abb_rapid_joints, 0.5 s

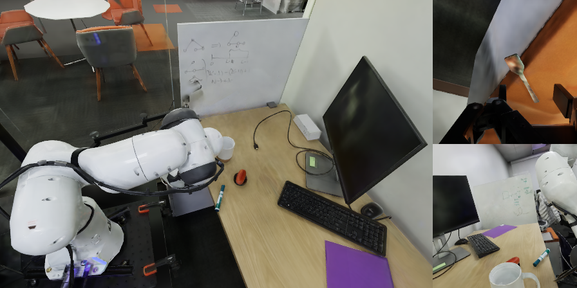R joints 4 82 33 -104 -145 143 119, 373 396 -146, 39 23 -89, -48 88 1, 60. Camera 230 -324 892, 27 62 -74, 95 -31 8
MoveAbsJ [4.4,81.8,32.7,-104.2,-145.1,143.3,118.6], vmax, fine, tool0;
g_MoveTo 59.6;

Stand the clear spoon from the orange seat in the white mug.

MoveAbsJ [7.6,87.4,32.1,-97.3,-147.5,139.5,123.5], vmax, fine, tool0;
g_MoveTo 59.1;
